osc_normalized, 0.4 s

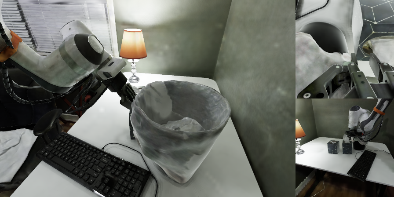R 606 -203 175, 23 -48 -85, 91 43 0, 28. Camera 173 -432 522, 78 33 -53, 39 -92 -1

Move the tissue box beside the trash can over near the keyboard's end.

[0.035, -0.063, -0.069, 0.000, 0.000, 0.000, 0.36]
